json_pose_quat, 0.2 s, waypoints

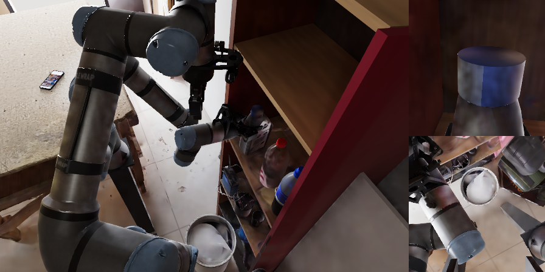R 298 -94 638, 0 0 -100, -49 -87 0, 63. L 557 -14 367, 96 7 -27, 9 -100 5, 57. Camera 113 -574 1194, 23 56 -80, 92 -39 0
{"right": {"position": [0.298, -0.094, 0.638], "rotation": [0.002, 0.968, -0.252, 0.001], "gripper": 0.063}, "left": {"position": [0.557, -0.014, 0.367], "rotation": [0.008, -0.795, -0.049, -0.604], "gripper": 0.057}}

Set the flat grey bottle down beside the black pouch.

{"right": {"gripper": 0.064}, "left": {"position": [0.557, -0.015, 0.363], "rotation": [0.008, -0.795, -0.049, -0.605], "gripper": 0.019}}
